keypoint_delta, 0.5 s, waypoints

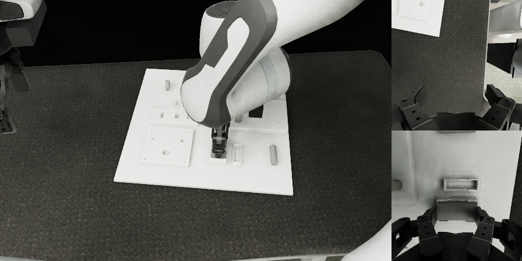R 44 661 569, 0 100 1, -10 1 -99, 54. L -276 410 426, 2 100 -4, 9 -4 -100, 85. Camera 706, -1 74 67, 100 1 0

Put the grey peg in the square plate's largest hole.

R500498501503501516497499480
